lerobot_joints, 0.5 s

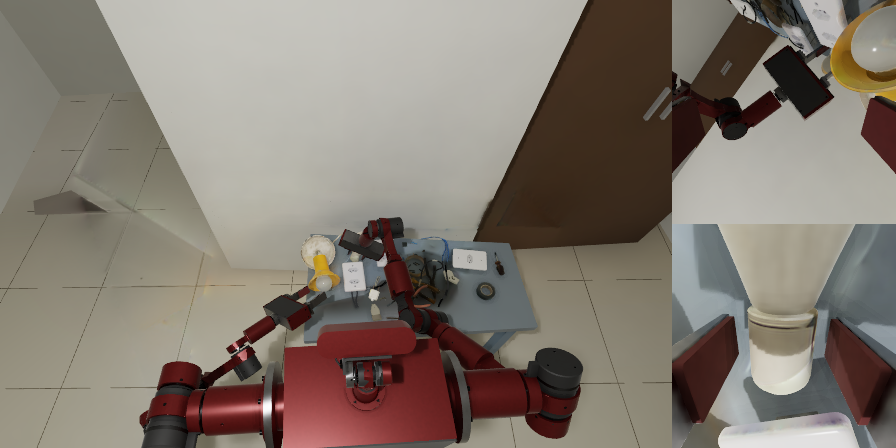R joints 147 -118 -65 -39 -29 78 30, 612 -43 29, 25 15 -96, -36 -90 -23, 50. L joints -79 -65 150 -134 20 31 119, 389 116 177, 60 -77 -20, 53 58 -62, 92. Camera -166 41 1382, 56 -1 -83, -5 -100 -3
{"right_j1.pos": 147.3, "right_j2.pos": -118.5, "right_j3.pos": -65.0, "right_j4.pos": -39.5, "right_j5.pos": -29.4, "right_j6.pos": 77.6, "right_j7.pos": 29.9, "right_grip.pos": 54, "left_j1.pos": -79.2, "left_j2.pos": -64.7, "left_j3.pos": 150.0, "left_j4.pos": -133.7, "left_j5.pos": 19.9, "left_j6.pos": 30.7, "left_j7.pos": 118.5, "left_grip.pos": 100}

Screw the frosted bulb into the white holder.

{"right_j1.pos": 147.0, "right_j2.pos": -120.3, "right_j3.pos": -65.8, "right_j4.pos": -48.0, "right_j5.pos": -29.7, "right_j6.pos": 84.8, "right_j7.pos": 28.1, "right_grip.pos": 57, "left_j1.pos": -79.0, "left_j2.pos": -64.8, "left_j3.pos": 149.8, "left_j4.pos": -133.5, "left_j5.pos": 19.8, "left_j6.pos": 30.5, "left_j7.pos": 118.6, "left_grip.pos": 100}
